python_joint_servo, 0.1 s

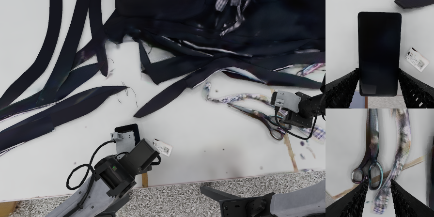R joints -33 108 74 -56 -9 -97, 295 -434 51, 7 13 -99, 90 -44 0, 47. L joints -49 83 44 -41 -14 -55, 199 106 49, 28 3 -96, 11 -99 0, 82. Camera 146 9 750, 29 -3 -96, -9 -100 1
right.servo_j([-0.570, 1.883, 1.285, -0.986, -0.152, -1.695])
right.gripper.move(0.047)
left.servo_j([-0.857, 1.456, 0.777, -0.723, -0.247, -0.964])
left.gripper.move(0.082)

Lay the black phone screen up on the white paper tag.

right.servo_j([-0.581, 1.912, 1.305, -1.003, -0.172, -1.717])
right.gripper.move(0.048)
left.servo_j([-0.862, 1.430, 0.773, -0.724, -0.296, -0.986])
left.gripper.move(0.041)
